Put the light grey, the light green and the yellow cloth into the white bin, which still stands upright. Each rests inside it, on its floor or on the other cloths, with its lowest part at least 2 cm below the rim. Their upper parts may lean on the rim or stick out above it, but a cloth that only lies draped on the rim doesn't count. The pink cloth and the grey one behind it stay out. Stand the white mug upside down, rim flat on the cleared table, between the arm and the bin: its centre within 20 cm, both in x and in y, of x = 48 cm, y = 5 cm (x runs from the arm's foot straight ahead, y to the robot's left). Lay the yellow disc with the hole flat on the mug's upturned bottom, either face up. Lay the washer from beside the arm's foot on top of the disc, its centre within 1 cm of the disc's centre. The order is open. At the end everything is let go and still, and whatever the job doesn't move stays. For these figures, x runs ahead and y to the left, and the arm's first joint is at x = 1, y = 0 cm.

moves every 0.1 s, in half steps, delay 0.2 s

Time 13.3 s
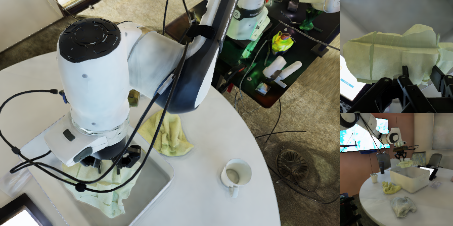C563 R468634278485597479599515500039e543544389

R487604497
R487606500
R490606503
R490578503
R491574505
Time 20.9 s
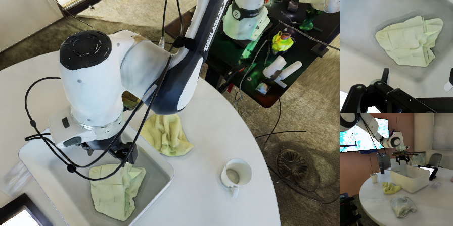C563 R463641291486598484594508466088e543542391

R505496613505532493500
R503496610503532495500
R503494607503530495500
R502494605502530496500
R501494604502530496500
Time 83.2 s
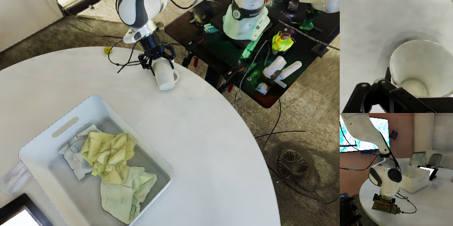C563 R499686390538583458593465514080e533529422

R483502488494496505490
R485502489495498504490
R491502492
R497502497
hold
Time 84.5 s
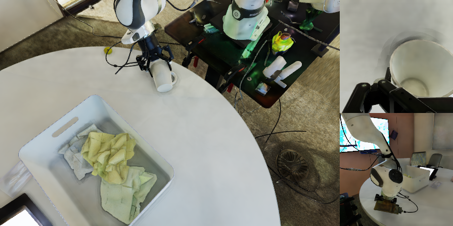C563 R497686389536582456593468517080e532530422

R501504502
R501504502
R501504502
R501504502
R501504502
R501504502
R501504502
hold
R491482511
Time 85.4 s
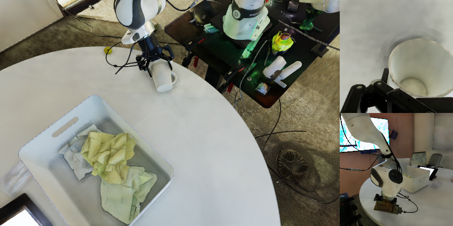C563 R497686389537582456593467517088e532530422

R481462521501500502500
R480450522517494504500
R481438521532490507500
R490438501543488508500
R497442481550486510500
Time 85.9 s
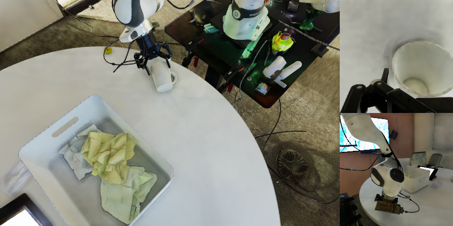C563 R494684392536585461593468517088e534528421

R507450465551486512500
R512460461553486513500
R510470463553488513500
R507476465554490515500
R503482469554490515500
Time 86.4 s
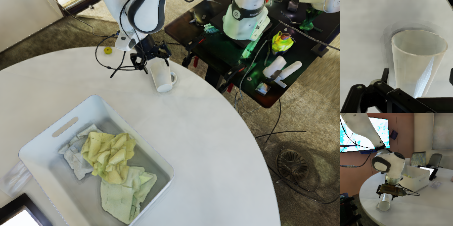C563 R494676386533594493593469518088e543524417

R503486472553490513500
R504494476554490512500
R502502480557488512500
R499508483557488512500
R499512483558488514500
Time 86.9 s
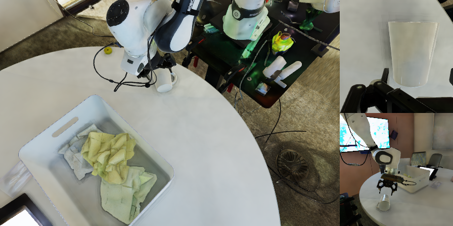C563 R496674378525594524594471518088e548526407

R496516483560488515500
R494518484558488517500
R491518486559488518500
R489518491558488519500
R486520499548490517500
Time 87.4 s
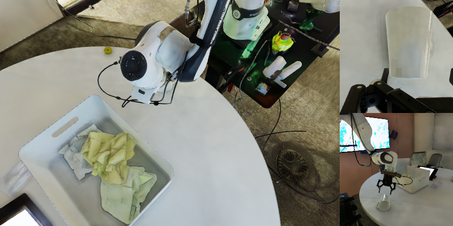C563 R499678373516583554594470518088e550535394

R484522506536492515500
R481518518524496514500
R481510527517500512500
R482502528513500510500
R484492521511500509500
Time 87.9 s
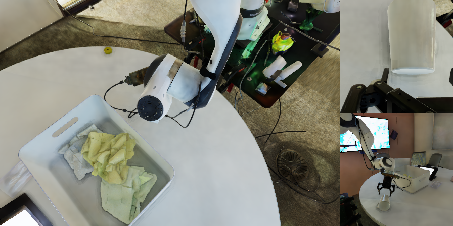C563 R500685373510573568594471518088e550545383

R486492517508500509500
R487494516508500509500
R488496520505500509500
R490500522505500509500
R490500522505500509500
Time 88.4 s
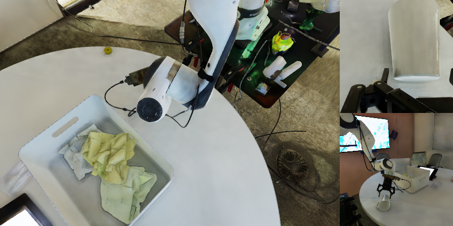C563 R500687376510571570594470517088e550547382

R490498519505500509500
R490494516505500509500
R489492512505500509500
R489490512505500509500
R489490512503500510500
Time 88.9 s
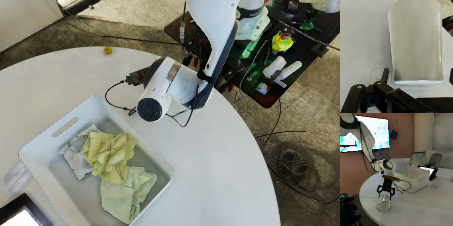C563 R500688377510571570594470517088e550547382

R489490512503500510500
R492490509504500507500
R497492505
R501492502
R503494500
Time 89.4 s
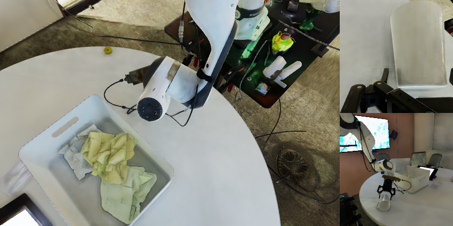C563 R498688378508570571595473516088e550547382

R504494499
R503494500
R501496502
R501496502
hold
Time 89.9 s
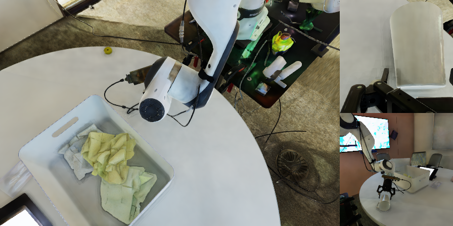C563 R498687378507570571595474517088e551547382

hold
hold
hold
hold
R500500500500500500460
R500500500500500500460
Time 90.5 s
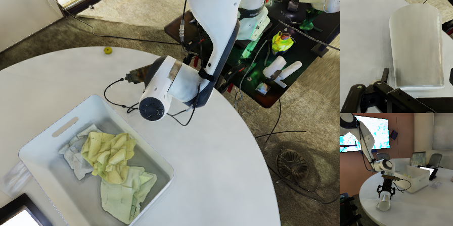C563 R498687379507570571595474516088e551547382

R500500500500500500460
R500500500500500500460
R500502500499500498460
R500502500499500498460
R500500500499500498460
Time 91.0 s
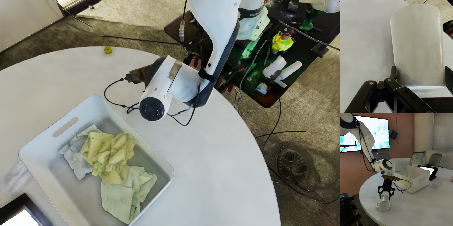C563 R498687379507570571595474516068e551546382

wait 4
R499476498496500498490
R499452498493498498490
R498428494481496493490
R495412491467496489490
R491410489456494485490
R494416490451496481490
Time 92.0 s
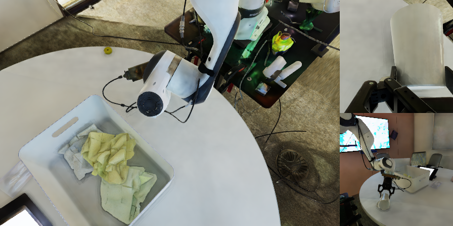C563 R497681377507574567594473520068e551541387

R498428488448496481490
R500440484446496480490
R500450479448494481490
R498456476448494481490
R495462473448492481490
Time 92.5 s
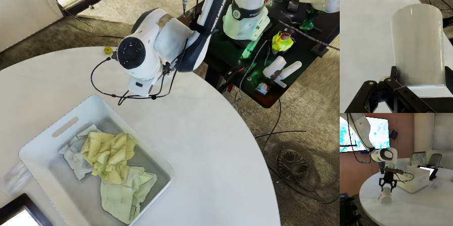C563 R493669375514590541590471532068e551527403

R493464472446492482490
R488466471446492482490
R487468469446494482490
R486470467447494484490
R483474467447494484490
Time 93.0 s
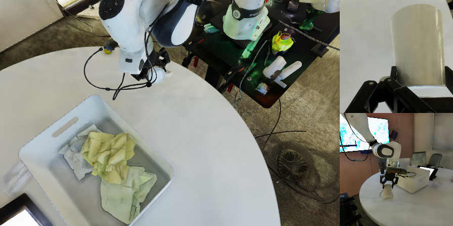C563 R491664372525596511585473545068e550522414

R482478466447492484490
R482480466447492484490
R481482464446492482490
R482484463446492482490
R478490458445492481490
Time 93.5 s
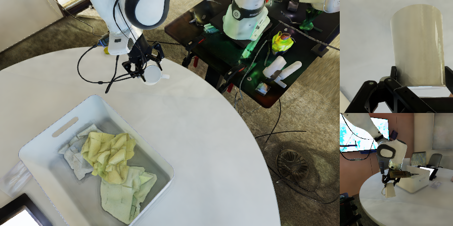C563 R489661369534592482581481555068e547521419

R474498456446492480490
R471508456446492480490
R468518456446492480490
R470532458448492481490
R471540459452492483490
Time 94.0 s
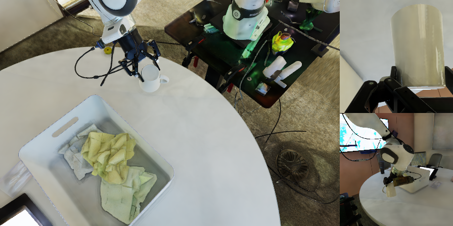C563 R487660366544578456577491563068e539525421

R474542462459494485490
R476538465470496489490
R479530465481496493490
R482522469486498496490
R484512469489498496490
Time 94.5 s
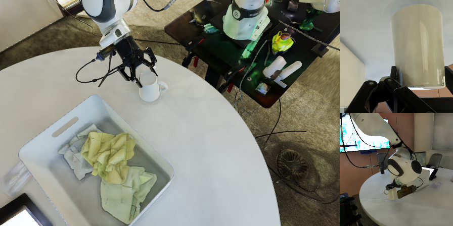C563 R485668365551565444575498566068e528533421

R487510472489500496490e474524503
R486510477492500496490e474524506
R486514480492500496490
R484516484493500498490
R486514486
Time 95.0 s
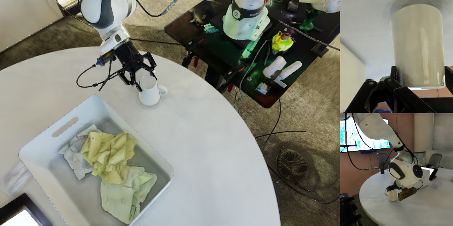C563 R485670362552563442575499566068e525536421

R486512486
R486508483
R486506483
R486506483
R488504486
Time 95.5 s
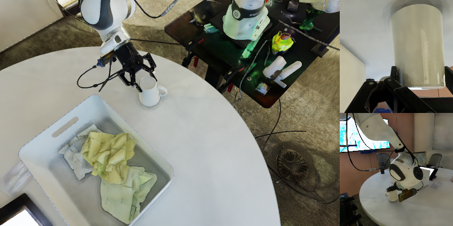C563 R485671362552563442575500567068e524537422

R492504491
R496502495
hold
R502494499
R503492497
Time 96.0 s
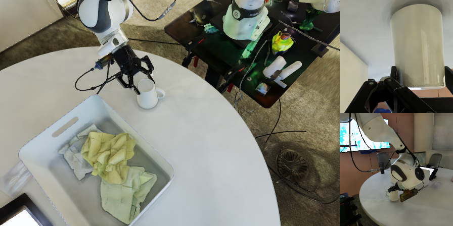C563 R483673361552563442574500567068e522539421

R504492499
R503494500
R503496500
R501496502
hold
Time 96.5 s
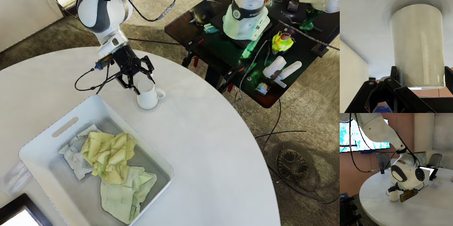C563 R483672360552561441574500567068e522539421

R501500502
R501502502503500500490
R501504502
R501506502504500499490
R501508502
R501510502506500498490
R501510502506500498520e492506506
R501510502506500498520e492506506
R501512502506500498520
R501514507507500499512
R501516510507500499500
R501516507507500499500
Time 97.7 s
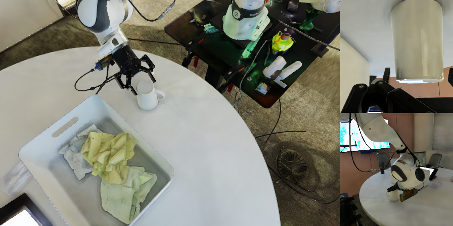C563 R483671360553560440575500566088e522539422

R499516506
R497514503
R498512501
R497508500
hold
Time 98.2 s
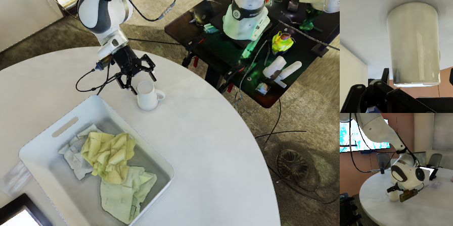C563 R484673361553562442575498566088e521539422

hold
R486482512
R475466526501500502500
R462438545512504508500
R453412560522510513500
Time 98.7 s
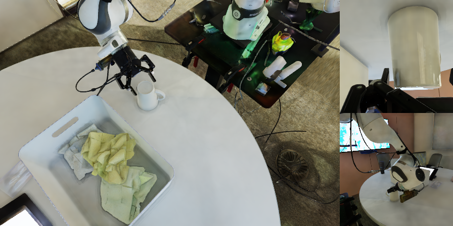C563 R482673362552563443575498566088e522539423

R454406567526512515500
R458410569525512518500
R467436572525510518500
R472464576526510515500
R473488577526510515500
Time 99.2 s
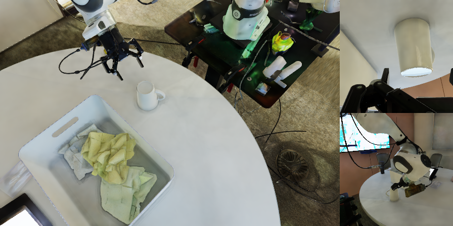C563 R469661373543575449579496561088e527532426

R472504578527512517500
R470514577527512517500
R471518574527510517500
R471518574526510515500
R469518572526510515500
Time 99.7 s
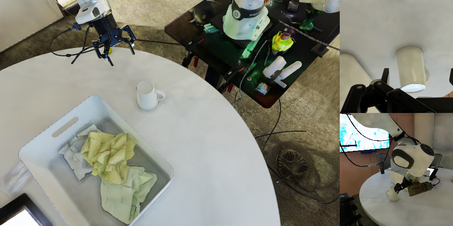C563 R460662388531586460583495555088e530529428

R467520572526510515500
R465524574526510515500
R465526574526510515500
R462530573526510515500
R462532573526510515500
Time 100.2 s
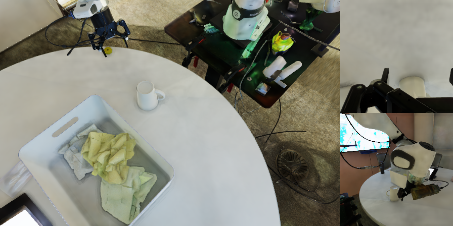C563 R451666402520594473587496549088e530530427

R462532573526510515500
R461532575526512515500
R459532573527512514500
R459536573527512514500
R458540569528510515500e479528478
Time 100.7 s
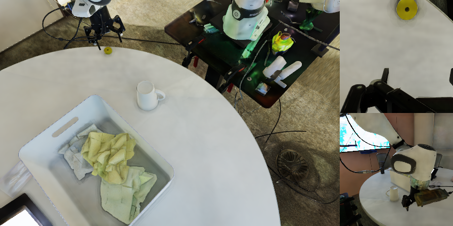C563 R442672416509599487591498542088e527532426

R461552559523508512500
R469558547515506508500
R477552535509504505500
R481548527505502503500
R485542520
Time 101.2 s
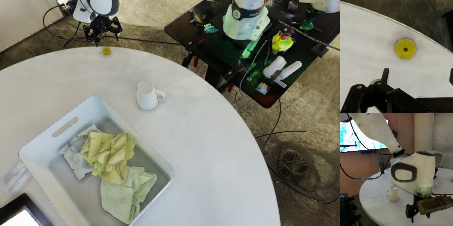C563 R436681426501600499593500538088e523537424

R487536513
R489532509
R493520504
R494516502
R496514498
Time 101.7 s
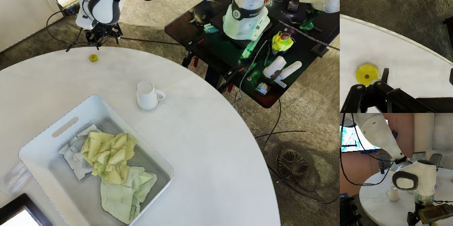C563 R434689429501600501593499537088e519542423

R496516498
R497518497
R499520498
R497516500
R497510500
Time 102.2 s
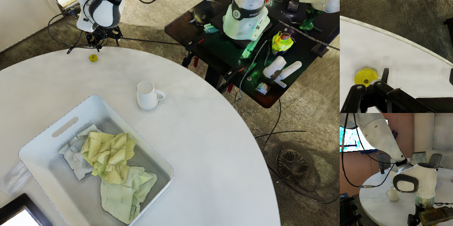C563 R434691429501600501593499537088e517545423

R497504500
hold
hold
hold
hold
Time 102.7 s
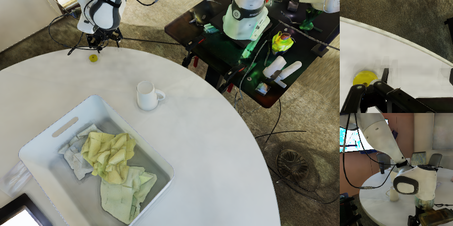C563 R434693429500600501593499537088e516546423

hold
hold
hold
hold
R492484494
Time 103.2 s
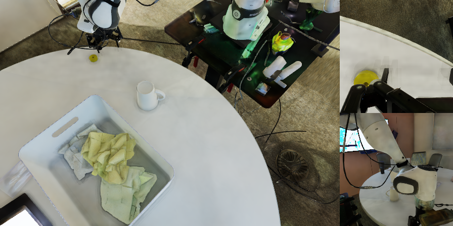C563 R434693429500600500593500537088e516546423

R484470487
R464470473
R452476462
R447484455
R448494457503502495500
R455504465505504493500
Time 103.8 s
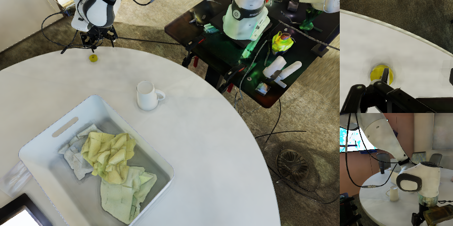C563 R427688424498600498592503538088e516547422

R469510479506504495500
R476514486508502494500
R481514490508502494500
R481512490506502495500
R482510491506502495500
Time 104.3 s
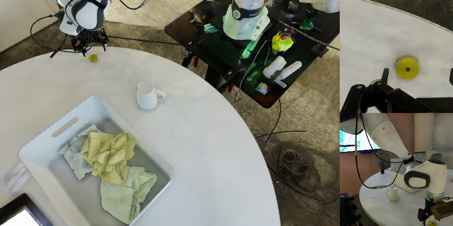C563 R420689419499600497592502538088e514551421

R489508493506502495500
R495510497506504495500
R499514498506504495500
R503518500506502495500
R503518500506502495500
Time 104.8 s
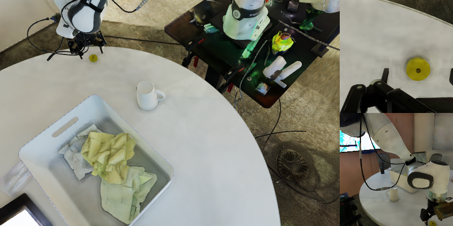C563 R417691417498600497593502538088e512554420

R503514500506502495500
R503508500506502495500
R503504500505502496500
R504500499505504496500
R504500499505504496500
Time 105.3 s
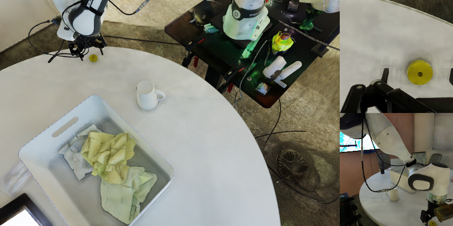C563 R417693418499600498592502538088e511556420

R504500499505504496500
R504500499505502496500
hold
hold
hold
